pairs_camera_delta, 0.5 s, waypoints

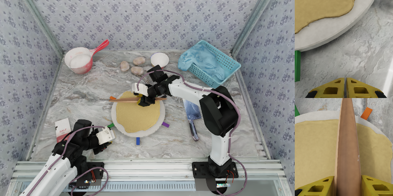R -44 9 885, -69 35 63, -4 -89 45, 27. L -184 202 843, 56 7 83, 40 85 -35, 0. Camera 857, -1 -50 -86

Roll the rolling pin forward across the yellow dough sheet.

R: position x=-4 y=+67 z=-52 rotation rx=+3.7 ry=-1.1 rz=+3.4 grip=-11 | L: position x=+0 y=+0 z=+0
